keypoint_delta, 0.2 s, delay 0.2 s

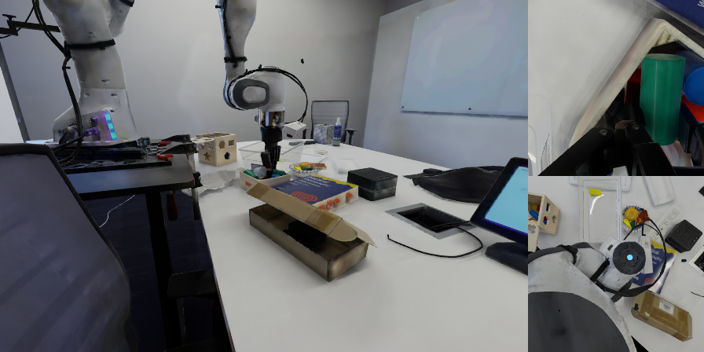R 27 253 819, 1 100 2, -39 3 -92, 29. Camera 315, 0 31 95, 100 0 0

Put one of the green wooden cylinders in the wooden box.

R494462497489501473511499526
